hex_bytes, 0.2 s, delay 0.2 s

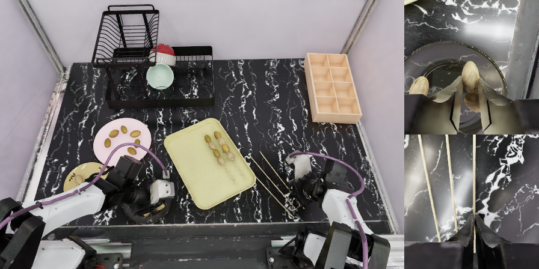R 284 938 361, -33 79 52, 85 1 52, 1. L -154 930 317, 63 77 9, 15 -1 -99, 20. Camera 956, -1 85 53, 100 1 0

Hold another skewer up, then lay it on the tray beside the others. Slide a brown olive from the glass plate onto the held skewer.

8008008007FF805807FFF800800800800800800C7B
